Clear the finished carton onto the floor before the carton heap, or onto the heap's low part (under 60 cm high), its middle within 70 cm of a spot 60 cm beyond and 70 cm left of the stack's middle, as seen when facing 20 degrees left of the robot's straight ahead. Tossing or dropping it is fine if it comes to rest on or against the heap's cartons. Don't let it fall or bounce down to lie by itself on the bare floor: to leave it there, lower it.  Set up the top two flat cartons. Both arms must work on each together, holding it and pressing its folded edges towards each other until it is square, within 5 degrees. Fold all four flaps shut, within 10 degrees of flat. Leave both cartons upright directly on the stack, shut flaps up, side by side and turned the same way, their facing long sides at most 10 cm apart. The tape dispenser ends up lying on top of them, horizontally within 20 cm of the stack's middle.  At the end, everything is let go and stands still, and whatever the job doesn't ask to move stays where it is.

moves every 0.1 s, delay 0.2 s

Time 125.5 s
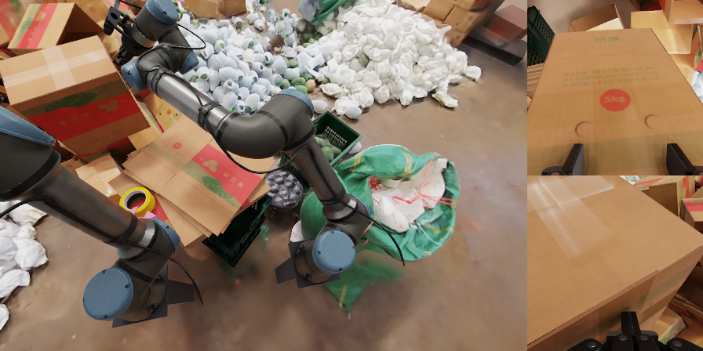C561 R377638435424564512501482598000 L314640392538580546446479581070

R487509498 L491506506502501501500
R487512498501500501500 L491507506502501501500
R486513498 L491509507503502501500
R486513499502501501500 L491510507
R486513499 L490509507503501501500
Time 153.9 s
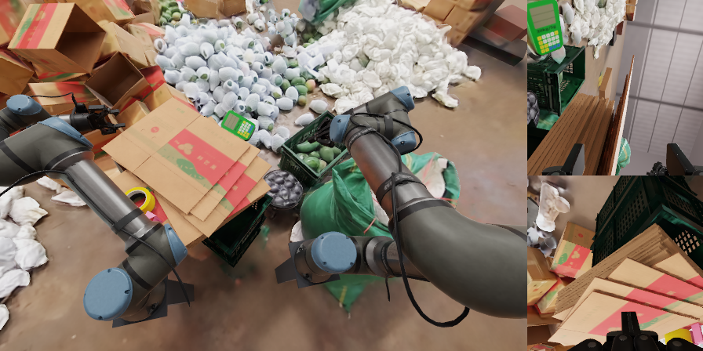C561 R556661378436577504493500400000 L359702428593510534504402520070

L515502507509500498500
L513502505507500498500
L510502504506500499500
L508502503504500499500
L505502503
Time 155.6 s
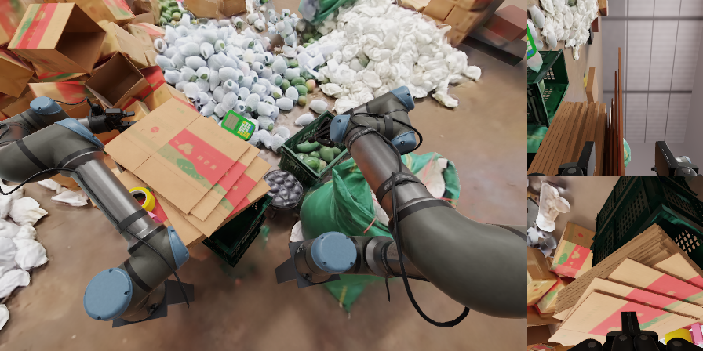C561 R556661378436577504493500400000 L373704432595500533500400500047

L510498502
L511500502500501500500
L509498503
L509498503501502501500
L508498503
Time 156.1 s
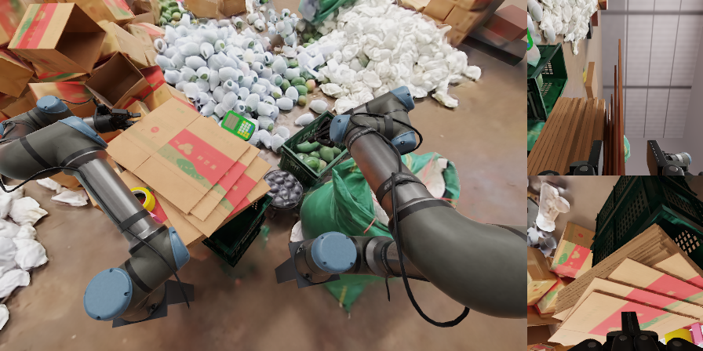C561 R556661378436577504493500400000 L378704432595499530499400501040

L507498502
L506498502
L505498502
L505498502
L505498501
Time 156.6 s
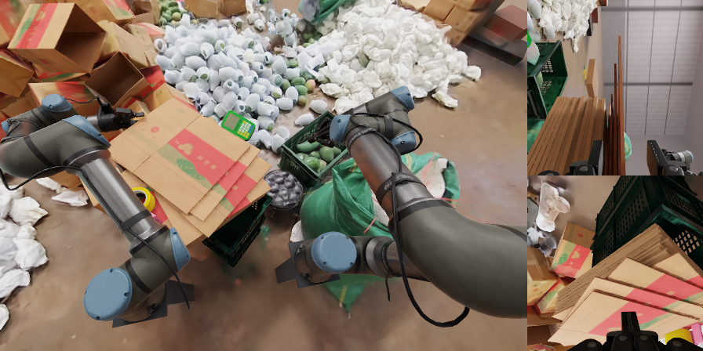C561 R556661378436577504493500400000 L381704433596500529500400500040

L504498501500501500500
L503498501
L503498501
L504500501
L503500501
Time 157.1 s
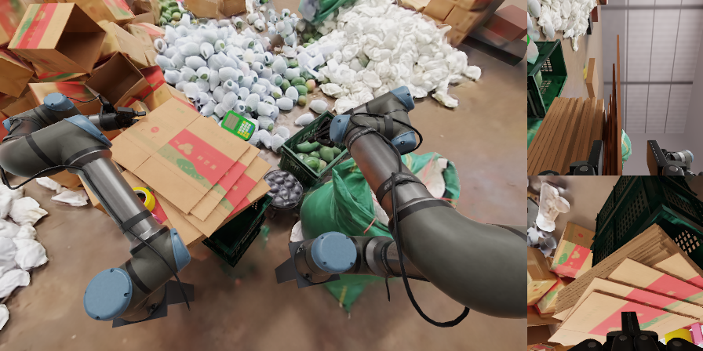C561 R556661378436577504493500400000 L383703434596500528500400500040

L503499501
L502499501
L503499501
L502498501500501500500
L503498501
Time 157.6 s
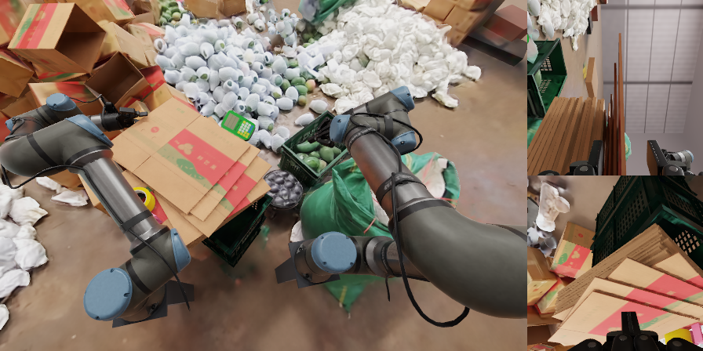C561 R556661378436577504493500400000 L385704434596500528499400500040

L503498501
L503500500
L502500500
L502500501
hold
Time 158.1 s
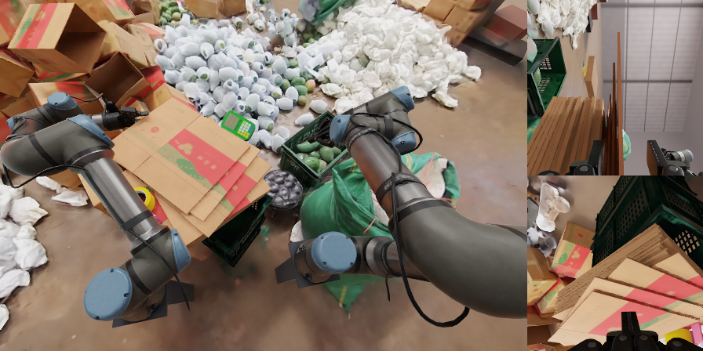C561 R556661378436577504493500400000 L386704434596500527499400501040

hold
L500499500501501501460
L500499500501500501460
L500499500500500500463
L500499500500500500478
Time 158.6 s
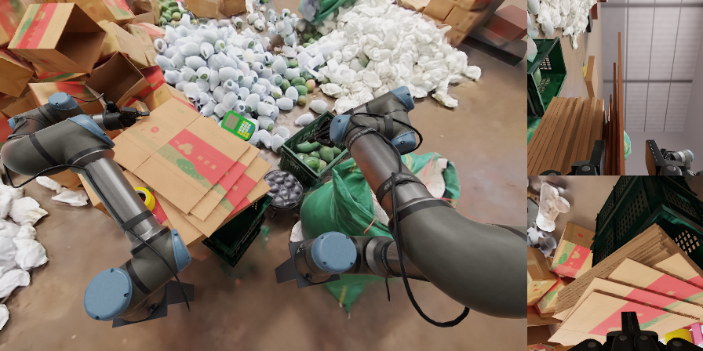C561 R556661378436577504493500400000 L386704434596500527500400500030

L499499500500500500493
L500501499500500500495
L500501499500500500495
L500499500500500500495
hold
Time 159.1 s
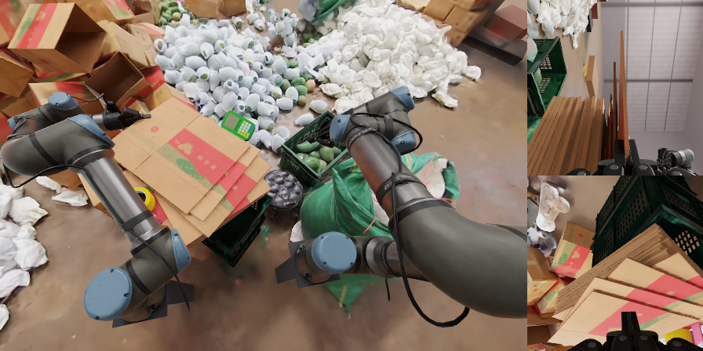C561 R556661378436577504493500400000 L387704434596500527500400500005

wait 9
L500499500
L501497499498501501495
L503493498496502502495
L505488496494503503495
L507485495493503503495
L508482494491503504495
L509480492489504505495
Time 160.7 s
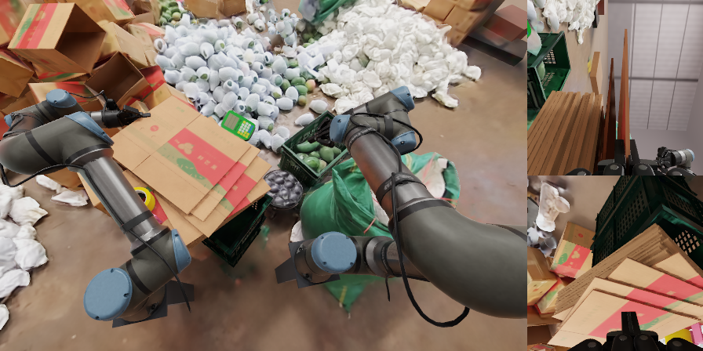C561 R556661378436577504493500400000 L388700433597504525502400505005

L510478491487504506495
L510478490486503507495
L511477490486501509495
L511476489485500510495
L511476489485499510495
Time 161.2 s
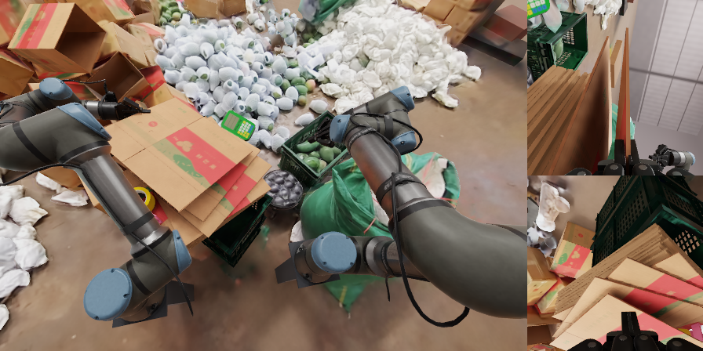C561 R556661378436577504493500400000 L392691430597517518512404524005

L510477488484498510495
L510478488485497511495
L509479488485496511495
L509480489486495511495
L508481490487493511495
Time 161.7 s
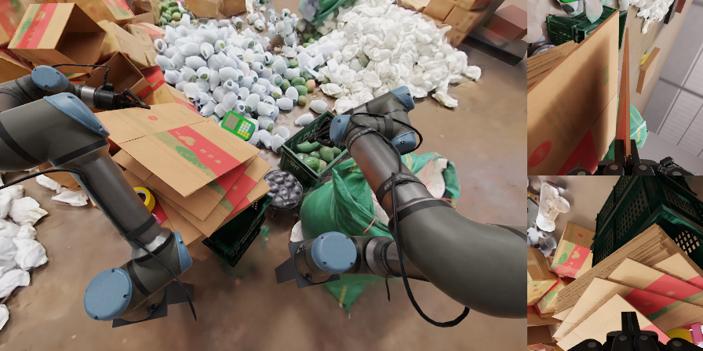C561 R556661378436577504493500400000 L396680424592536514526416547005

L507483491489493510495
L506484491490492509495
L505486492491493508495
L504488493492493507495
L503491495494494506495
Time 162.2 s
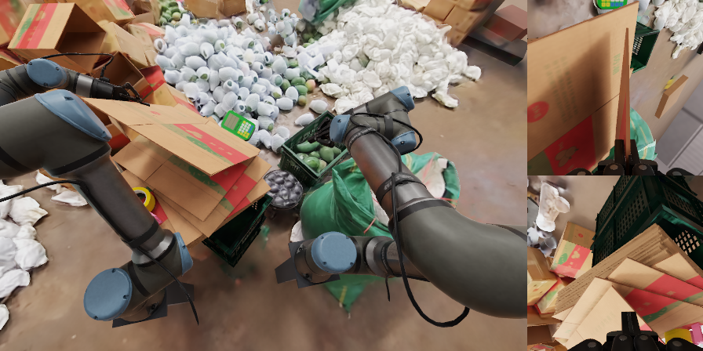C561 R556661378436577504493500400000 L399672420583553515532431565005

L503493496496495504495
L502496498498497502495
hold
hold
hold
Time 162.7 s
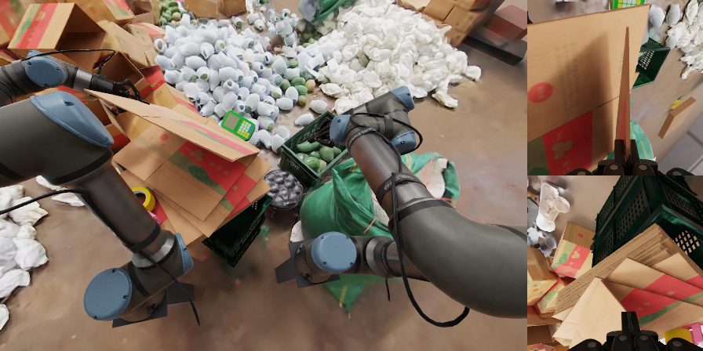C561 R556661378436577504493500400000 L400669418578560517531438572005

hold
hold
hold
hold
hold
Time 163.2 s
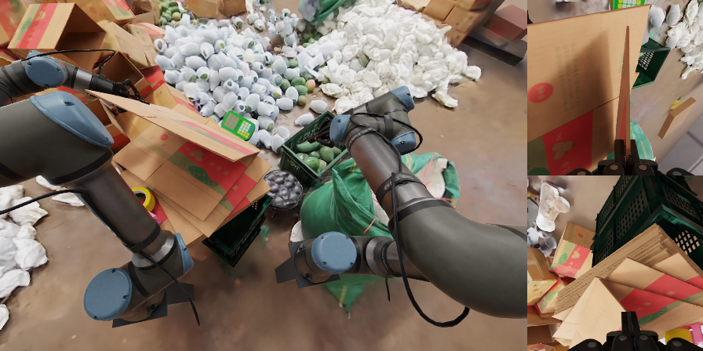C561 R556661378436577504493500400000 L400669418578560517531438572005

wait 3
L502500498499500501495
L508498493495498501495
L516497485489496502495
L524495477484494502495
L530495471481493504495
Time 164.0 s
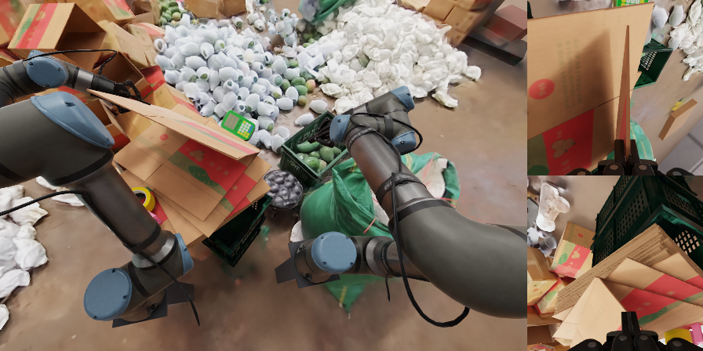C561 R556661378436577504493500400000 L402669416577561516531442575005

L533494466479491505495
L534495463477489506495
L533496461477488506495
L530497462478489507495
L527498464481490507495
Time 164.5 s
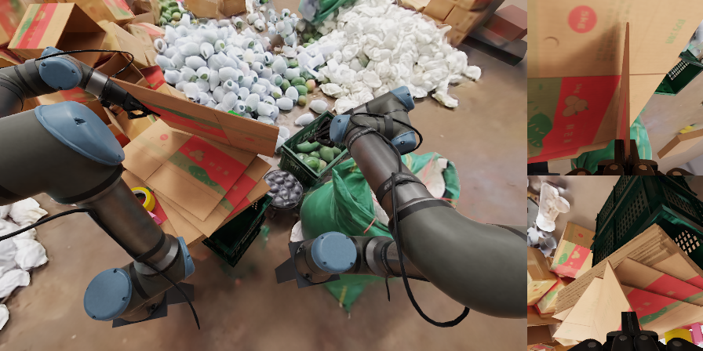C561 R556661378436577504493500400000 L416667402572569505521471593005

L522499468484491507495
L517499475488492505495
L509499484492495503495
L504500493497498501495
L501500497
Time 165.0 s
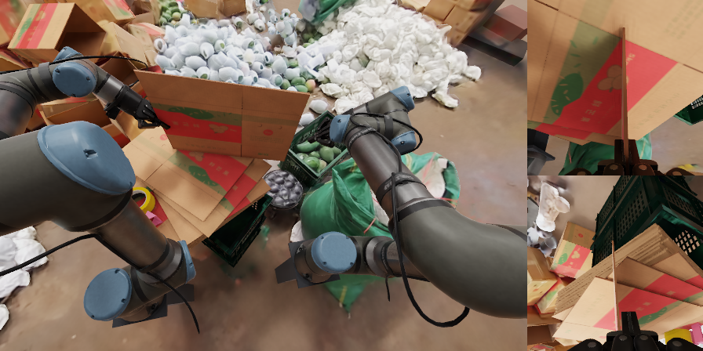C561 R556661378436577504493500400000 L427666388565576496508498600005

hold
hold
hold
hold
R496505501500499500515
R492509502500499500515
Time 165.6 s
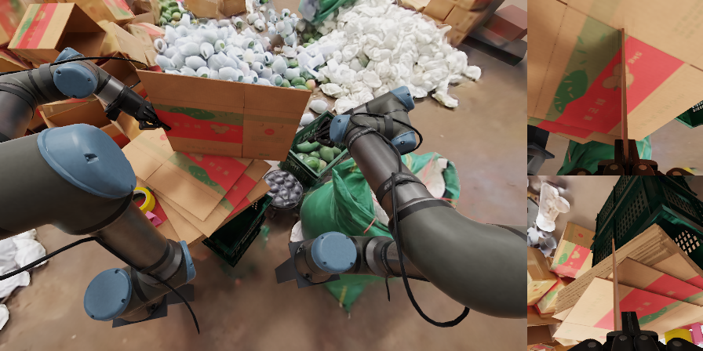C561 R556661378436577504493500400000 L428666387565576496507500600005

R489511503500499500514
R489510503500499500517
R489510503500499500515
R489511503500499500515
R489511503500500500520
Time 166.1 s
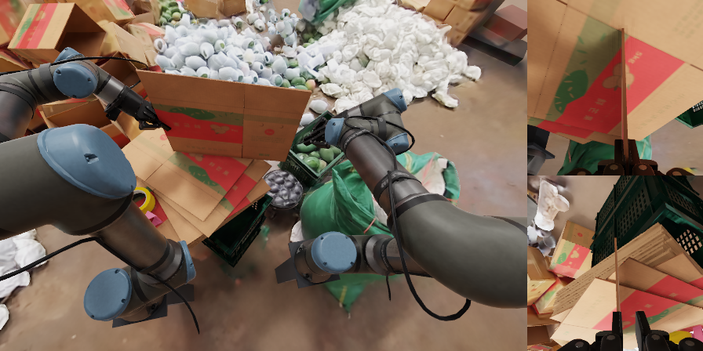C561 R553664379436576504494500400015 L428666387565576496507500600005

R489511504500499500515
R489510503500499500514
R489511503500499500517
R489511503500499500515
R489511503500499500515
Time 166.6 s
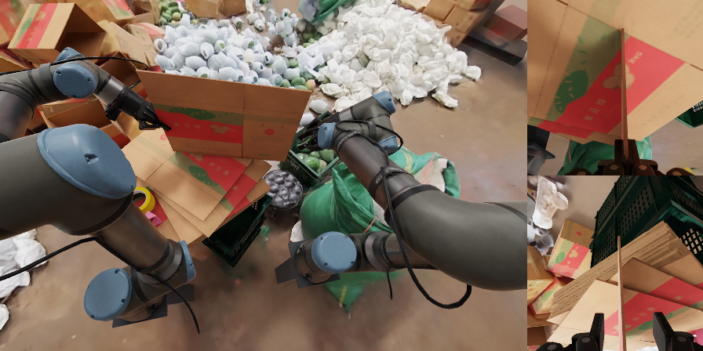C561 R548669381436576503495500400045 L428666387565576496507500600005

R489510502500499500493
R488510500500500500486
R490508500499500500487
R489508500499500500486
R488509501500500500487
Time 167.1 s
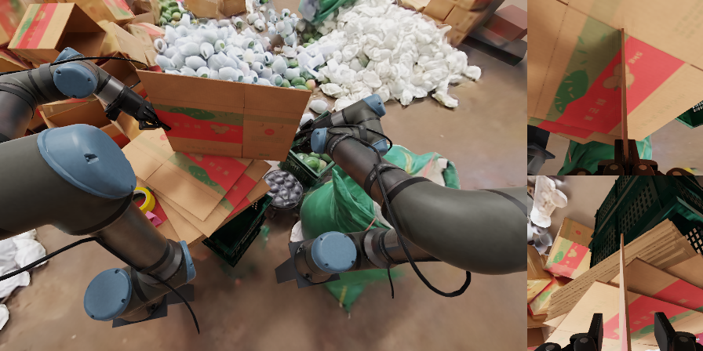C561 R543674382436576503496500400046 L428666387564576496507500600005

R489508500500500500487
R490508500500500500484
R489508500500500500486
R489508500500500499487
R493507500500500499495 L500500500500500500514
